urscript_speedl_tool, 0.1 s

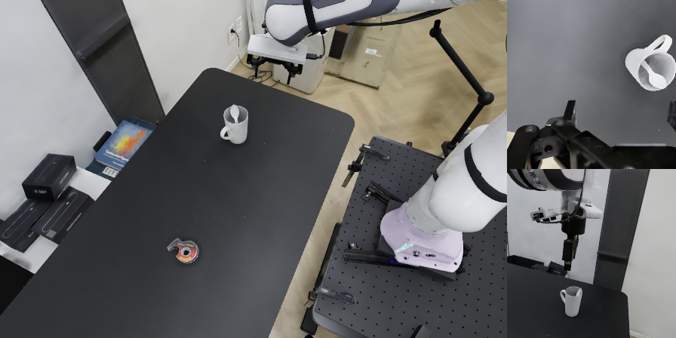R 54 620 670, -6 100 0, -97 -6 22, 88. Camera 944, 0 86 51, 100 0 0

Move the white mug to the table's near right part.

speedl(in_tool([-0.006, 0.141, 0.156, -0.04, 0.13, 0.93]), a=5)
rq_move(0)
